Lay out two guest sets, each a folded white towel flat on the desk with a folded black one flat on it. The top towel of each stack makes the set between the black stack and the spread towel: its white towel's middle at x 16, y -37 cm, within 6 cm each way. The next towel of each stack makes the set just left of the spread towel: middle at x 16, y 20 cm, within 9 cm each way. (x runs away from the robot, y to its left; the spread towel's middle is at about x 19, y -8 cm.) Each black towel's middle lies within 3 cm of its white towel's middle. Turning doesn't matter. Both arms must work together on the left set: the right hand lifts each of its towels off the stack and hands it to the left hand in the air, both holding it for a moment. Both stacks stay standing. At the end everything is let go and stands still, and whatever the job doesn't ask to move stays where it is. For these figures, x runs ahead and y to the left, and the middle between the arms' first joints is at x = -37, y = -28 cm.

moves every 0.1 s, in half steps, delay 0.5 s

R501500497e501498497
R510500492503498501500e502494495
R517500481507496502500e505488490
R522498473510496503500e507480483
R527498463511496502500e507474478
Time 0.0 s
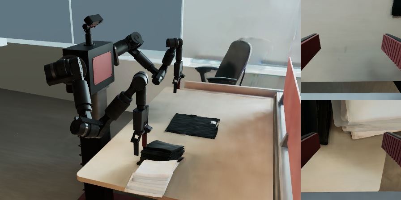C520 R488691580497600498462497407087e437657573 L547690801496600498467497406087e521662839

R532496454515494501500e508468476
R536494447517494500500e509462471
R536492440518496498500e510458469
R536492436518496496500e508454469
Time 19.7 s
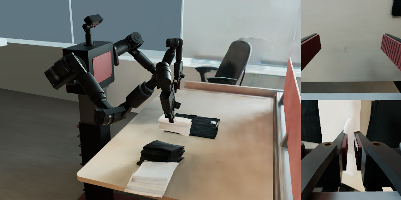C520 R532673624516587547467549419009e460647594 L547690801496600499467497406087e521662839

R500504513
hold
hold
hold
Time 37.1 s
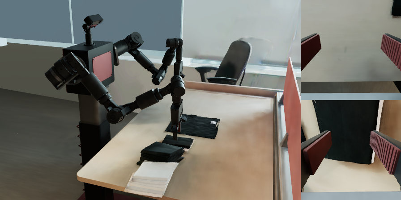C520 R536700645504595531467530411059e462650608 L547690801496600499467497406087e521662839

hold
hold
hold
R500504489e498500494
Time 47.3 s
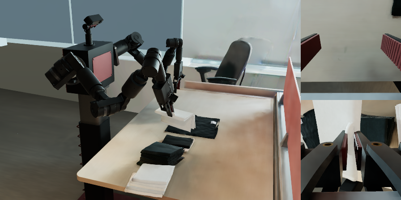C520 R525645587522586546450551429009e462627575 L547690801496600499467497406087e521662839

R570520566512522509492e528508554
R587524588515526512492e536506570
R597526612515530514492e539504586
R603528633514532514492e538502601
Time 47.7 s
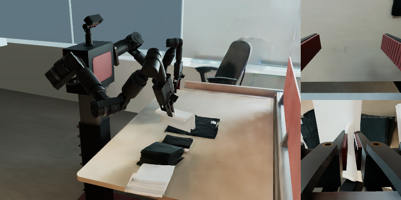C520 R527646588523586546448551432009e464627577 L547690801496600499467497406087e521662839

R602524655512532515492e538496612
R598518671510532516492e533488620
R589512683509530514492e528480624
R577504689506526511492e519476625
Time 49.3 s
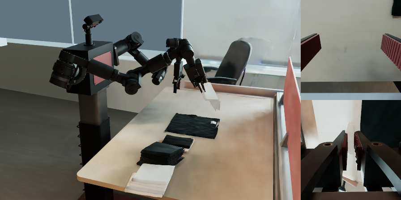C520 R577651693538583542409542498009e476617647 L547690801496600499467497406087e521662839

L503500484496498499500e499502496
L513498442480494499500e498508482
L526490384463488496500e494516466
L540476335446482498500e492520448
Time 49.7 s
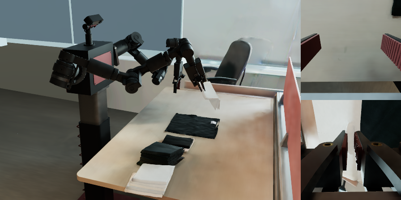C520 R577651694538583542409542498009e475616648 L547690801496600499467497406087e521662838

L550452303434480498500e487524435
L561424291427476499500e484524425
L569398295424472502500e480522420
L573380314424472506500e477520419
L574370344428472507500e476516421
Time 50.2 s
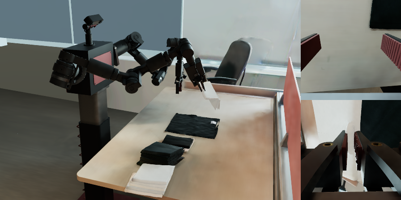C520 R577651694538583542409542498009e475616648 L553688780499597475474475407087e520664832

L570374375435474508500e476512428
L562392407446478509500e478508438
L549418440460484508500e483504453
L528450466477490506500e492500471
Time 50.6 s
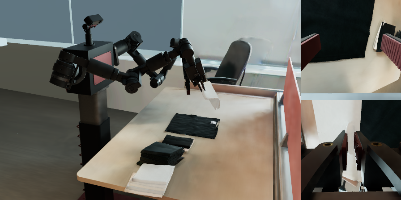C520 R577651694538583542409542498009e475616648 L567668738508570429491430429087e516669818

L510480488491496503500e495500487
L501496497
hold
hold
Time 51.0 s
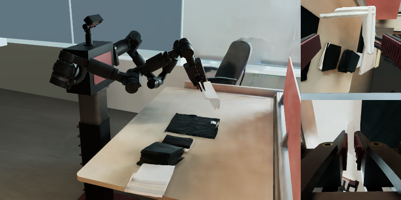C520 R577651694538583542409542498009e475616648 L580646718519539410505408461087e512671806

hold
L505506479e498498490
L515518441e493498475
L514522433e491498469
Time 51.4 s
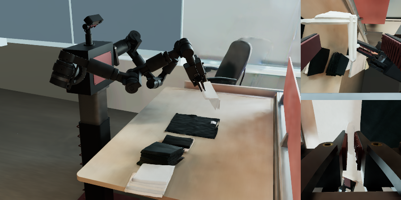C520 R577651694538583542409542498009e475616648 L582643717520535409507406465087e511671803

L503512461e494498483
L498502490
hold
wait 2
L500500500500500500460
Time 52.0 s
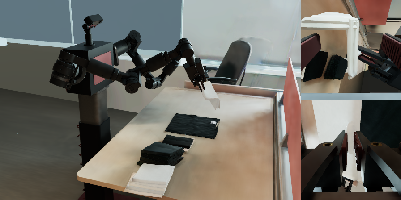C520 R577651694538583542409542498009e475616648 L584647707520535409508406466087e510671799

L500500500500500500460
L500500500500500500460
L500500500500500500460
L500500500500500500461
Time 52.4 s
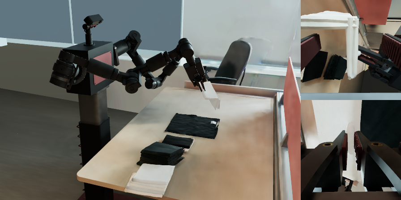C520 R577651694538583542409542498009e475616648 L584647707520535409508406466087e510671799

L500500500500500500474
L500500500500500500491
L500500500500500500492
L500500500500500500492
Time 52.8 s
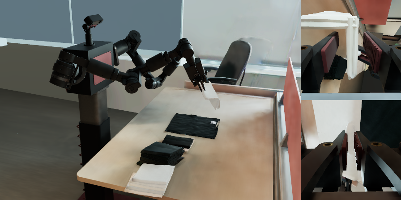C520 R577651694538583542409542498009e475616648 L584647707520535409508406466026e510671799

hold
hold
hold
hold
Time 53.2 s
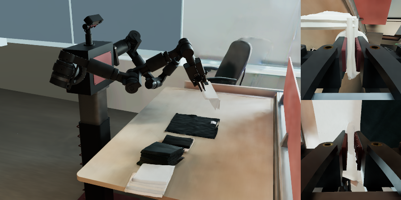C520 R577651694538583542409542498009e475616648 L584646707520535409508406466009e510671799

R500500500500500500514
R500502500500500500508
R500500500500500500507
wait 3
R497498499500500500512
R497498499500500500512
R494488494500500500525
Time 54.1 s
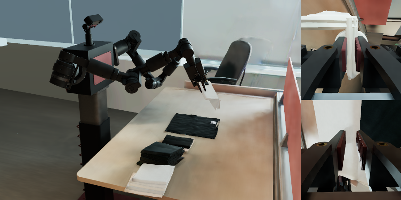C520 R578651694538583542409542499016e475616648 L585647707520535409508406466009e510671799

R490480491500500500519
R495484491500500500513
R495484491500500500520e506498481
R490478489500500500518e507498478
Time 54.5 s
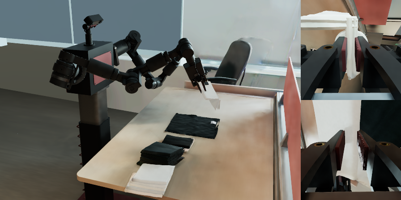C520 R577650694538582542409542499025e475616648 L585647707520535409508406466009e510671799

R494484489497500499513
R499494496
hold
hold
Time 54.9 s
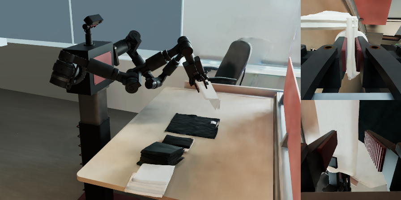C520 R576647692537583542409542499047e476616647 L585647707520535409508406466009e510671799

hold
L505512513e498504511
L519546553501496504492e491516539
L533588609503492509492e480528580
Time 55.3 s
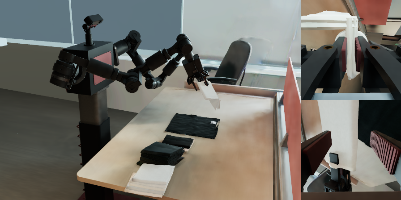C520 R575645691538583541409542499059e476616645 L585647707520535409508406466009e510671801

L545616667505488513492e468534618
L544624712504484511491e455532646
L535616747503480509492e439522662
L523594766505478507492e429506668
L513560765504476501492e427488664
L503528745507478495492e428474647
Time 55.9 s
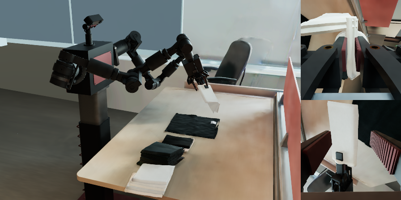C520 R575645691538583541409542499059e476616645 L589661725521537410513407465009e505675814

L497504709508482493492e438464624
L494492660506486494492e451464594
L494490596503492497492e471476555
L497496539e489488523
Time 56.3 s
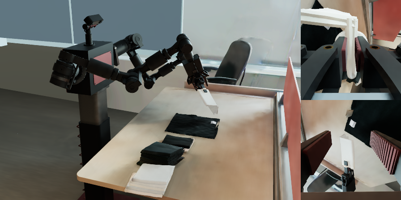C520 R575645691538583541409542499059e476616645 L594680776533540414520408465009e494677844

L499498509
hold
hold
hold
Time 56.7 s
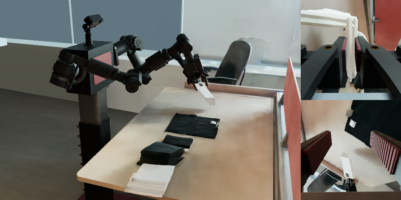C520 R575645691538583541409542499059e476616645 L593679810543541420520409464009e483672864

L497510499
L495522498
L492528496
L490530495
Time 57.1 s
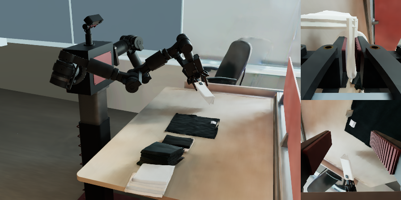C520 R575645691538583541409542499059e476616645 L593679811543541420520409464009e482671866

L490530495
L492530495e478502504
L494520496e482498509
L485516495
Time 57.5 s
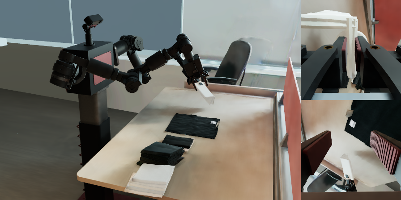C520 R575645691538583541409542499059e476616645 L593681810543541420519409463009e481672865

L480516490
L477518489
L479518488
L478518487
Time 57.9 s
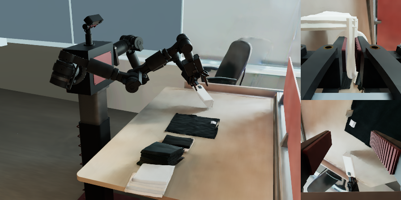C520 R575645691538583541409542499059e476616645 L592687810543542420519409463009e478673864

L476516487
L476516487
L485512493
L487516494
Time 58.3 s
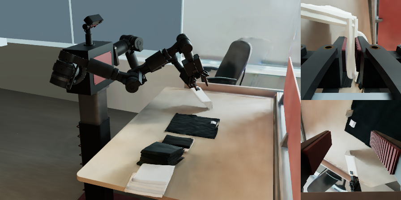C520 R575645691538583541409542499059e476616645 L588689808543541420519409464009e473674863

L487522494
L485524493
L485524493
L484526491
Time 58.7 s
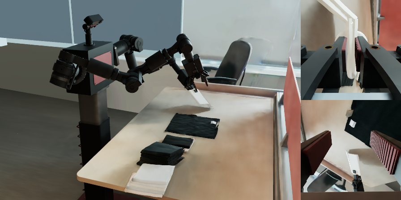C520 R575645691538583541409542499059e476616645 L583692805543541420519409464009e469675861

L484526491
L484526491
L492516495
L495518498
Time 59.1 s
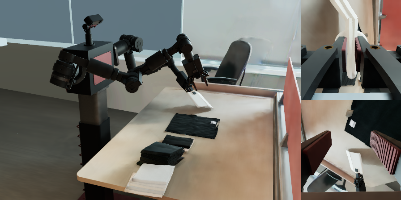C520 R575645691538583541409542499059e476616645 L581697804543541420519409464009e465677859

L495524498
L494528496
L495528498
L493530498
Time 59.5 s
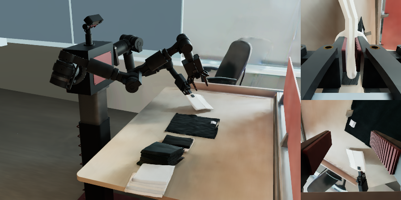C520 R575645691538583541409542499059e476616645 L578701803543541420519409464009e462678857

L494530496
L494530496
L496520499e491498503
L499506498500500500514e495496508
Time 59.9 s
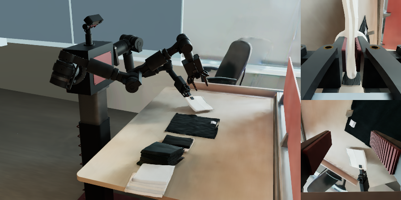C520 R575645691538583541409542499059e476616645 L577706802543541420519409463009e461678856

L501500497502500499511
L502500495500500500520
L502498495500500500513
L496498508500500500508
